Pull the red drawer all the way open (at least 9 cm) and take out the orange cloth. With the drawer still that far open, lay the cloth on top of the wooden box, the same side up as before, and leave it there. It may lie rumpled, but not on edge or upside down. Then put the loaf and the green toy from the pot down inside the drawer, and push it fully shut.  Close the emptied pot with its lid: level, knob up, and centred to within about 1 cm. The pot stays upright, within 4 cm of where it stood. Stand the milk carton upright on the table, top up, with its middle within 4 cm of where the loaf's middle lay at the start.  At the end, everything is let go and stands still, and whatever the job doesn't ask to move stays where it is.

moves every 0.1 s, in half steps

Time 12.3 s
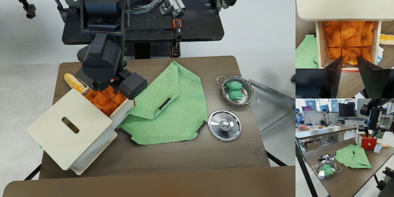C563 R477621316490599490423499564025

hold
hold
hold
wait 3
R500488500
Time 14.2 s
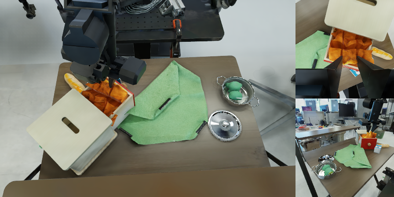C563 R475610314492598485407498537025

R498486494497474503490
R498484494497470503490
R498484494497474503490
R497480493496478501490
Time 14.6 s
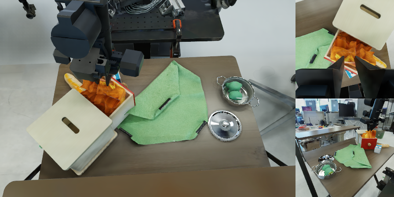C563 R474607312494598481402498519017

R495482494496486501483
R495480494496494501485
R497478493493500501487
R495474491490504503488
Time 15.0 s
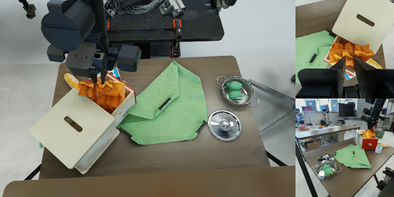C563 R473604311494597478401498515012

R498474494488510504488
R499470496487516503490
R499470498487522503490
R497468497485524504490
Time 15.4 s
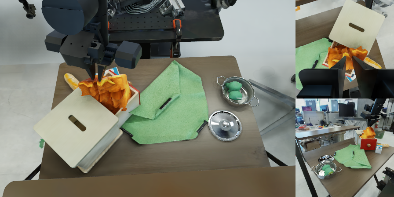C563 R472598310488595470404497527011

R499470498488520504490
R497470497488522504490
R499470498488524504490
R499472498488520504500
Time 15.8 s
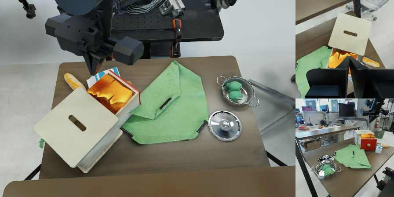C563 R472591309480591465409496542000

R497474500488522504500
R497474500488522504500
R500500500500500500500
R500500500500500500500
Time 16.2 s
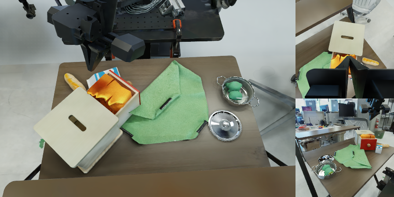C563 R471588309475589462413496549000

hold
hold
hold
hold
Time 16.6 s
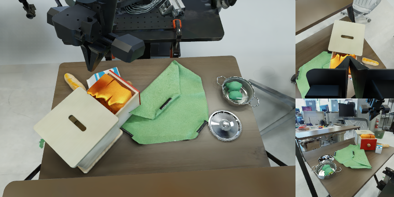C563 R471588309474589462414496550000

hold
hold
R500512497502502499523
R500524497503506497523
R501530494503506495518
